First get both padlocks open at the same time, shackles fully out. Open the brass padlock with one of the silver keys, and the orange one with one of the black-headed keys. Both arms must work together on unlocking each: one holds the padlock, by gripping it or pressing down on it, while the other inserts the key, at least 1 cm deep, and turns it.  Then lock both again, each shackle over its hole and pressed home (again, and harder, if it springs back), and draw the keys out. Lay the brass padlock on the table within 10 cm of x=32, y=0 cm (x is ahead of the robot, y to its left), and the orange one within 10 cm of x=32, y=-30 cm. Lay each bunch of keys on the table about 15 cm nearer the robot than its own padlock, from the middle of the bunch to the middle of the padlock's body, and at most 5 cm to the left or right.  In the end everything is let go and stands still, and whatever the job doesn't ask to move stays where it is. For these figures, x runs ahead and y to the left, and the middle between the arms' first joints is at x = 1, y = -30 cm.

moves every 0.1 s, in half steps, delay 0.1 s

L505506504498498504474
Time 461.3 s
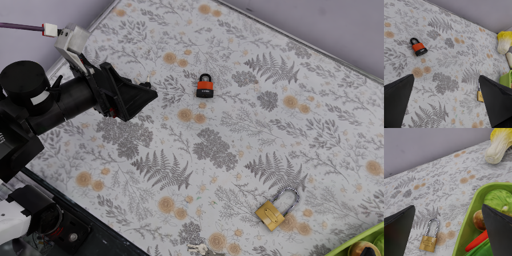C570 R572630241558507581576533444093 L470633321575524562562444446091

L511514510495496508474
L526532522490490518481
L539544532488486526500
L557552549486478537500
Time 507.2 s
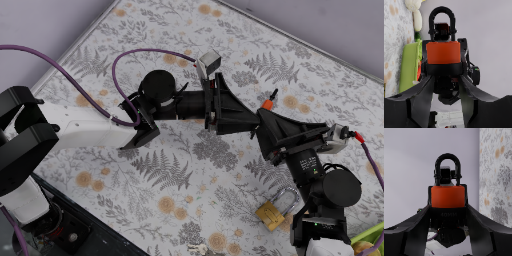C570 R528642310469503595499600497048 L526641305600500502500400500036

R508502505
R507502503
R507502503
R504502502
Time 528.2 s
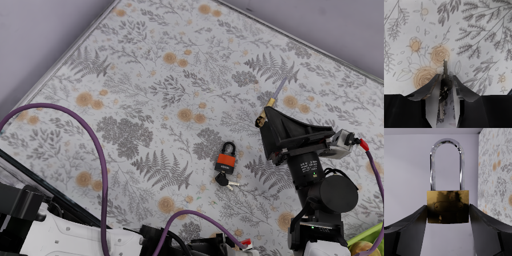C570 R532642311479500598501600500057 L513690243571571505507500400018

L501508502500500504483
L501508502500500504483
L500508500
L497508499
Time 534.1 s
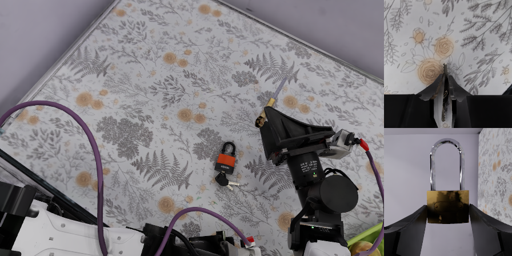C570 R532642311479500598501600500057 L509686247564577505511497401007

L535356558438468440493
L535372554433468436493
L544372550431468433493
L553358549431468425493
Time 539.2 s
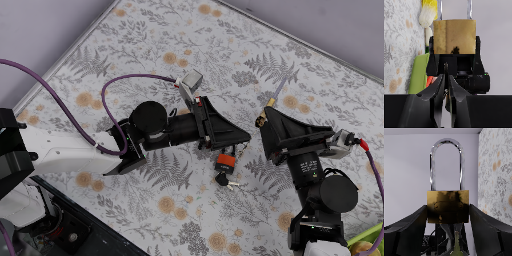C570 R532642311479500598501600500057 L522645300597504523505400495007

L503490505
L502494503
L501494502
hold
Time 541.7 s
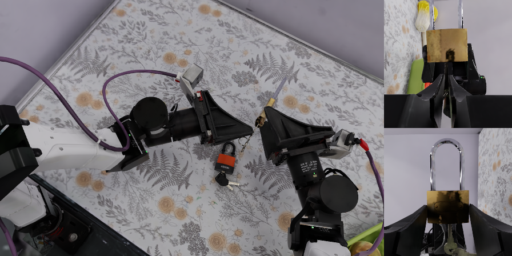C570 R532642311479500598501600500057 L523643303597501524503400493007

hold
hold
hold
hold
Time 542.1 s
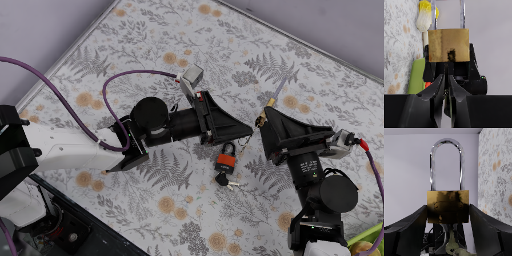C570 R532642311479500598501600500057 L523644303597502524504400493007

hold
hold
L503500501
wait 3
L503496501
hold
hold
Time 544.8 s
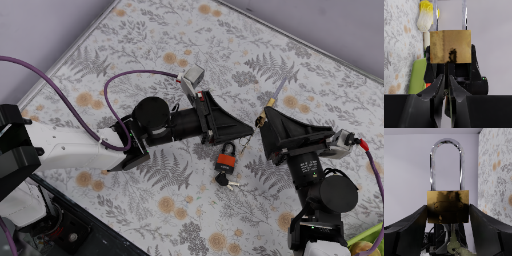C570 R532642311479500598501600500057 L524644303597502524504400493007

L505496511
L505496511
L503496512
L502496511
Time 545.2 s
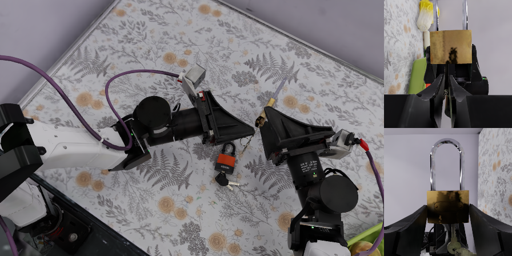C570 R532642311479500598501600500057 L524644303597502523504400493007

L502496511
L502496511
L501496509
L501496509
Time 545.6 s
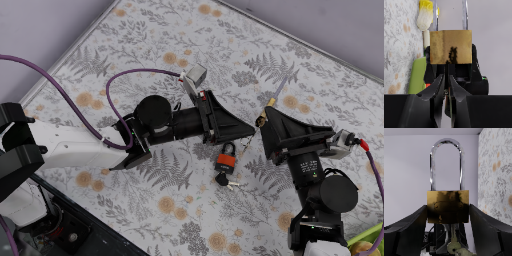C570 R532642311480500598501600500057 L525644303598502522504400493007

L498496508
L500496507
L500496507
L500496507
L500496507
L499496506
L499496506
L499496506
L499496506
L499496506
L499496506
L496496500
L493496497
L490496492
L487498487
L487498487
L488498489
L488498489
L488498489
L488498489
L488498489
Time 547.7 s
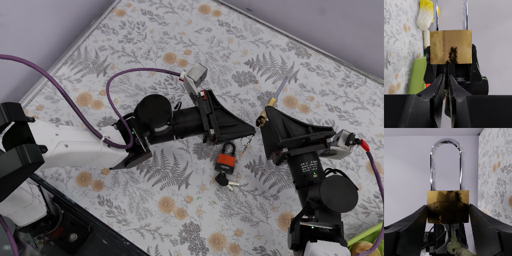C570 R532642311480500598501600500057 L524644303597502522504400494007

L490498488
L495498489
L500498488
R503502501 L501502487
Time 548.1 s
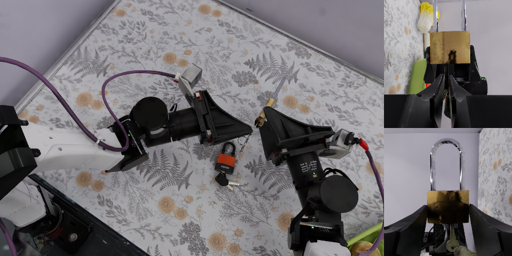C570 R531642311478500598501600500057 L523644303597502525504400493007

R503502501 L501502487
R504502500 L502502489
R506502501 L501502490
R506502501 L502502492
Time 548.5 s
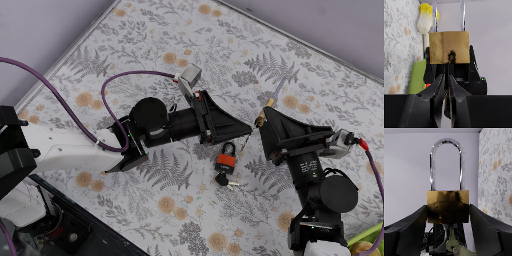C570 R531642311478500598501600500057 L523644303597502526504400493007

L502502492
L500502493
L500502493
L500502493
L501502494
L501502494
L500502496
L501506497
L502508499
L500508500
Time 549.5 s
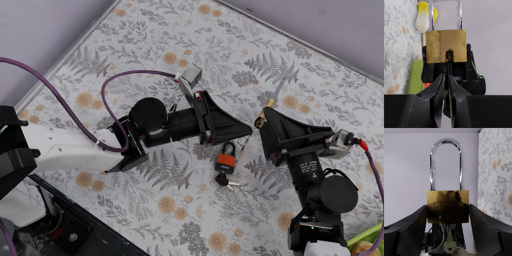C570 R531642310478500598501600500057 L523643303597501524503400493007

L501508502
L503508501
L503508501
L503508501
L503508501
L503508501
L503508501
L503506501
L503506501
L503506501
L503504501
hold
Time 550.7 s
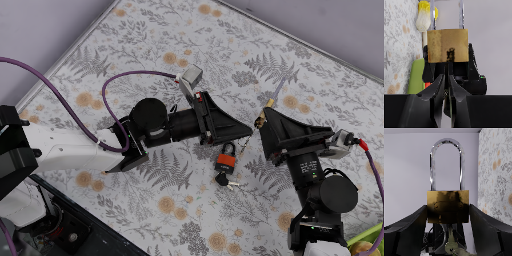C570 R531642310478500598501600500057 L523644302597502524503400493007

hold
hold
L501496502
L501496502
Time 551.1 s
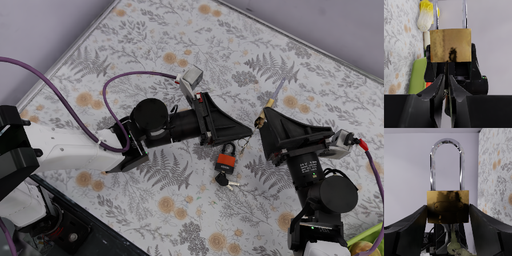C570 R531642310478500598501600500057 L523644302597503524504400494007

L501494502
L501494502
L502494503
L502494503
L502494503
L502494503
L502496503
L499500503
hold
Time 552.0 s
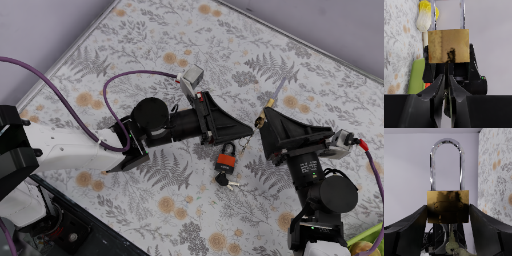C570 R531642310478500598501600500057 L524644303597502524503400493007

hold
hold
L500502500
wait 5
L501500502
L502500503
L503500505
L504496507
L505494508
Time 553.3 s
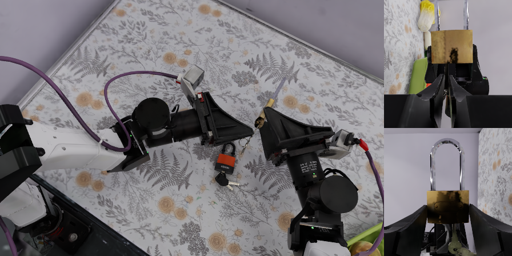C570 R531642310478500598501600500057 L524645303597503524505400494007

L505492508
L504492509
L505492511
R496498498 L502492511
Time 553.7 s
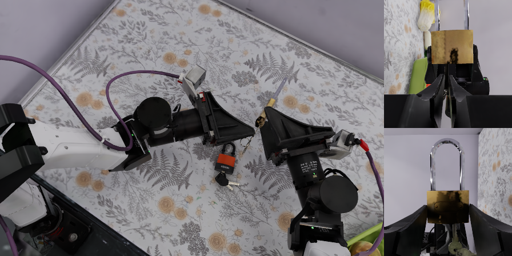C570 R532642311479500598501600500057 L524645303597503523504400494007

R496498498 L502494511
L499494510
L499494510
L499494510
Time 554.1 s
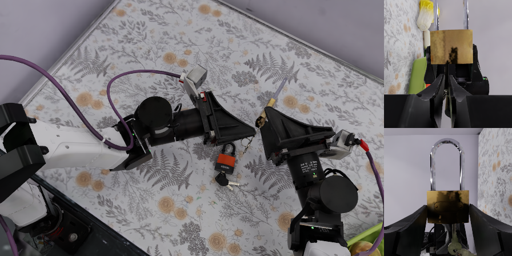C570 R532642311479500598501600500057 L525644303598502522504400493007

L499496510
L499496510
L500498507
L500498507
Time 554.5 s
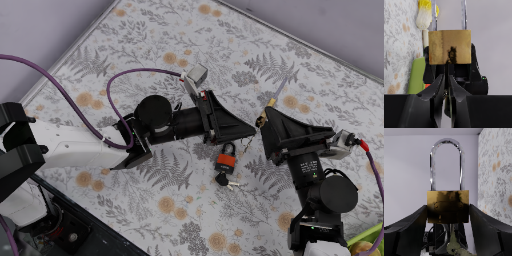C570 R532642311480500598501600500057 L525644303598502521504400493007

L500500507
L500498507
L500500507
L500500507
L500500507
L500500507
L499498506
L499498506
L499498506
L497498502
L493498497
L490498492
L488498489
L488498489
L488498489
L488498489
L488498489
L491498489
L492496491
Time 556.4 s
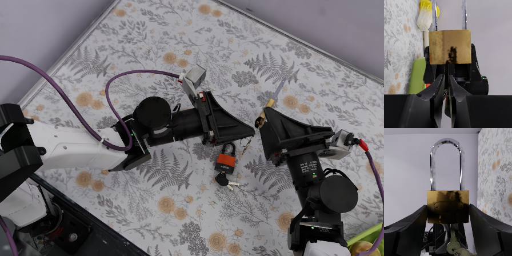C570 R531643310478501597501600500057 L524644302597503523504400494007

R507498503 L496496493
R507498503 L498496494
R507498503 L501498494
R508498505 L501498494
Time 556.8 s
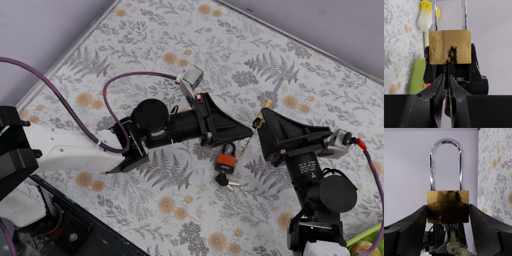C570 R530643310477501597501600500057 L523644302597503524504400494007

R507498503 L501496494
R507498503 L501496494
R507498503 L501498494
R507498503 L501498494
R506498501 L501498494
R506498501 L501498494
R506498501 L501498494
R504498502 L500498496
R506498501 L501498494
R504498502 L500498496
L501500494
L501502494
L501504494
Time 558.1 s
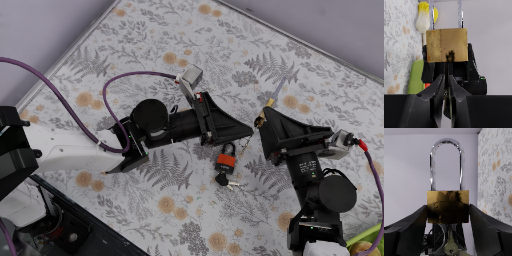C570 R531643311479501598501600500057 L523643302597501525503400493007

L501506494
L501504494
L501504497
L501504497
L500504500
L501504502
L500504504
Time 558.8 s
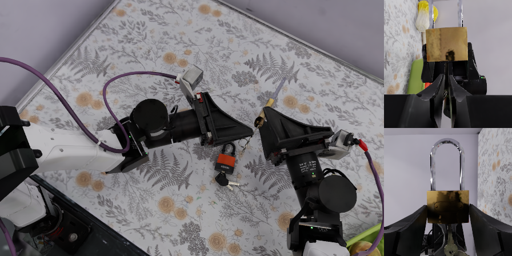C570 R531643311479501598501600500057 L523643302597501524503400493007

L500504507
L501504509
L501504509
L502504511
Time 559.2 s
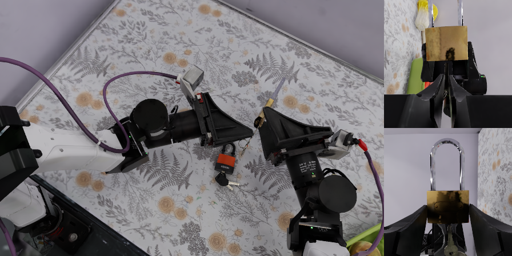C570 R531643311479501598501600500057 L523643302597501523503400493007

L500504512
L500504512
L502504511
L502504506
L504504502
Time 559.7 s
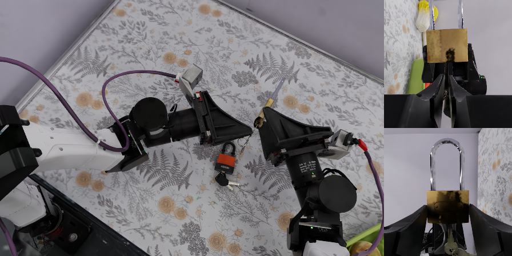C570 R531643311479501598501600500057 L523644303597501524503400493007

L504502502
L504502502
L504502502
L503504501
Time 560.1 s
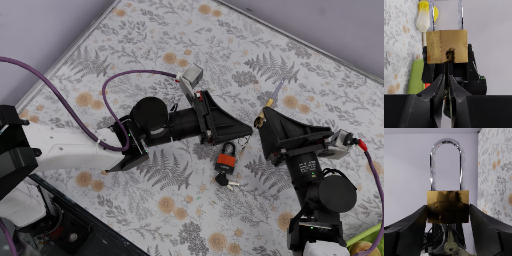C570 R531643311479501598501600500057 L523643303597501524503400493007

L501506502
L500506500
L500504500
hold
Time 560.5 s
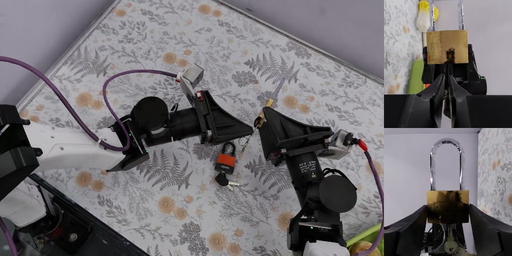C570 R531643311479501598501600500057 L523644303597502523503400493007

hold
hold
hold
L500504500
L500504500
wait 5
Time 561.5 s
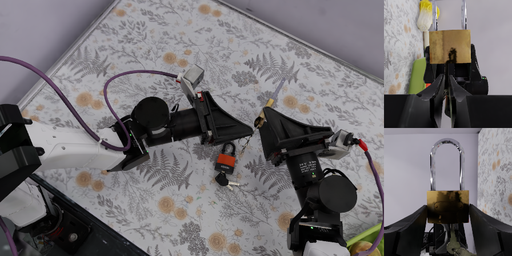C570 R531642311479500598501600500057 L523644303597502524504400493007

hold
L498498501
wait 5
L500498504
L502498506
L503498505
L504498507
L505498508
L506498510
L509496511
L508492509
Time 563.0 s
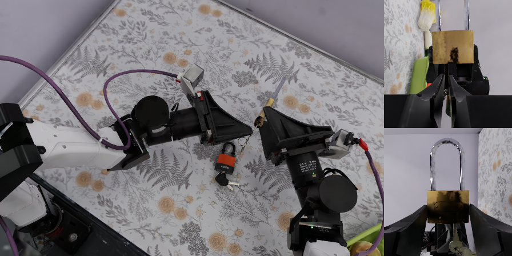C570 R531642311479500598501600500057 L523645303597503523504400494007

L508492509
L505492508
L505492508
L505492508
L505492508
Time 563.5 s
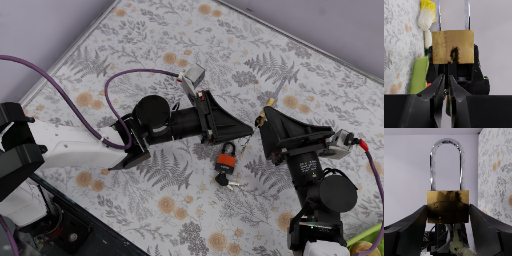C570 R532642311479500598501600500057 L524645303598503522504400494007

L504494509
R496502498 L501496509
R496502498 L500496507
R493504497 L500498507
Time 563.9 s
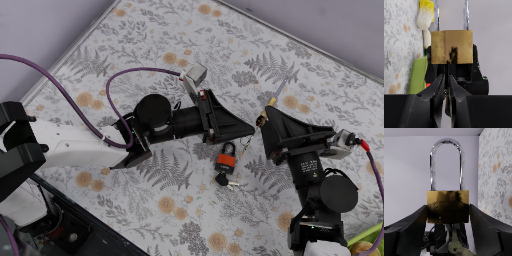C570 R532642311480500598501600501057 L525644303598502521503400493007

R493504497 L500498507
R493504497 L500498507
R496504498 L500498507
R498504497 L500498507
R498504497 L500498507
R498504497 L499498506
R496504498 L499500506
R496504498 L499500506
R496504498 L499500506
R498504497 L499500506
R499504498 L499500506
R499504498 L499500506
R496504498 L499500506
R496504498 L499500506
R496504498 L496500500
R499504498 L492500495
R499504498 L490500492
R497504499 L487502487
R497504499 L487502487
R497504499 L487502487
R497504499 L488502489
R497504499 L490502488
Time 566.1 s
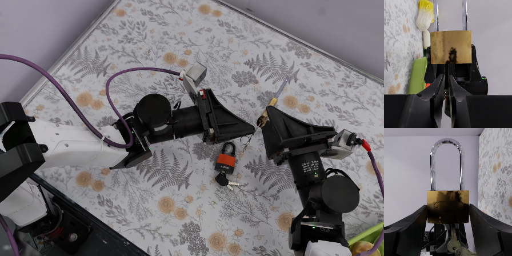C570 R532642311480500598501600500057 L524644304597502522504400493007

L491500487
L496500486
L499502487
R503502501 L501500487
